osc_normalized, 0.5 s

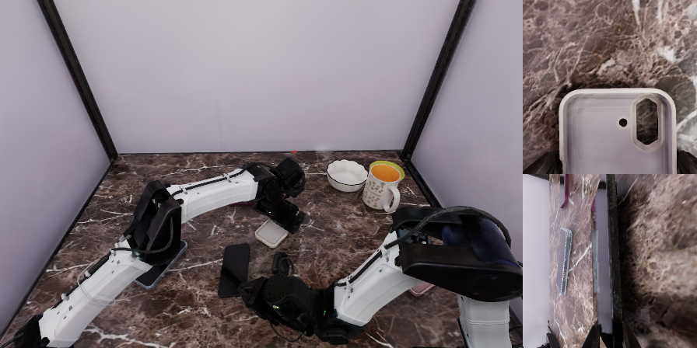R 162 37 28, 56 68 -48, -6 -54 -84, 18. L 387 -67 14, 31 -26 -92, -65 -76 0, 92. Camera -174 -5 666, 77 0 -64, -1 -100 -1

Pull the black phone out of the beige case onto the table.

[0.007, -0.005, -0.012, -0.047, 0.146, -0.056, 0.43, -0.136, 0.249, 0.295, 0.010, 0.005, 0.040, -1.00]
